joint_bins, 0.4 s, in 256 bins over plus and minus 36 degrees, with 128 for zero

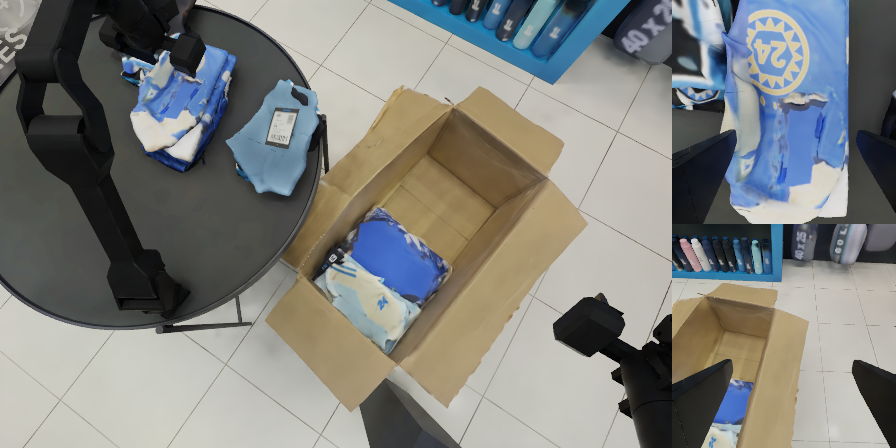R joints 1 69 73 -45 0 -2, 347 -308 286, 76 0 -65, 2 -100 3, 86. L joints 33 127 122 -80 2 21, 378 545 133, 9 0 -100, 21 -98 2, 86. Camera 147 0 753, 21 14 -97, 55 -84 0

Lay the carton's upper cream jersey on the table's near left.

128 128 128 128 128 128 255 113 130 125 132 128 133 255
